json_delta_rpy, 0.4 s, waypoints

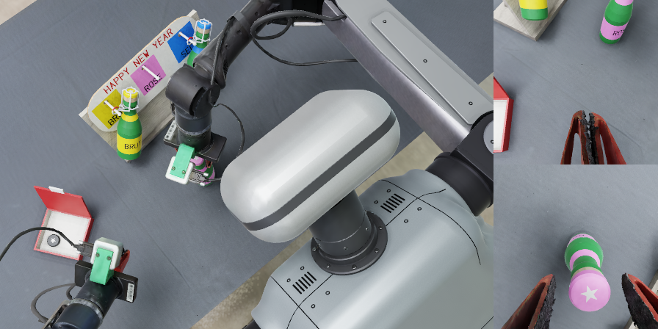R 334 46 170, -12 20 -97, 87 49 0, 46. L 270 270 186, 38 -56 -73, -83 -56 0, 3. Camera 90 121 1064, 18 -15 -97, -64 -76 0

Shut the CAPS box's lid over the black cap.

{"right": {"position": {"x": 2.0, "y": -1.4, "z": 7.4}, "rotation": {"roll": -0.5, "pitch": -0.4, "yaw": 0.0}}, "left": {"position": {"x": 98.5, "y": -10.6, "z": -10.5}, "rotation": {"roll": 8.7, "pitch": 5.4, "yaw": -2.0}, "grip": 0.00}}
